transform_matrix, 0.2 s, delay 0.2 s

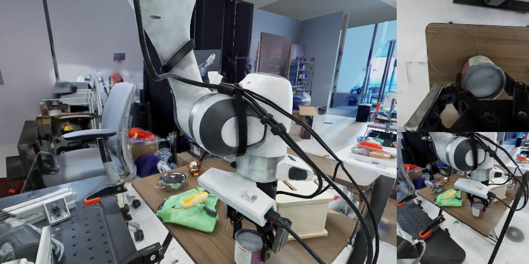R 554 -153 51, -2 1 -100, -17 99 1, 64. Camera 284 -402 387, 48 84 -24, 87 -50 0
matrix: -0.985 -0.170 -0.023 0.554 -0.170 0.985 0.011 -0.153 0.021 0.014 -1.000 0.051; gripper: 0.064

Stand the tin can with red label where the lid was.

matrix: -0.985 -0.173 0.002 0.557 -0.173 0.985 0.005 -0.154 -0.003 0.004 -1.000 0.038; gripper: 0.024
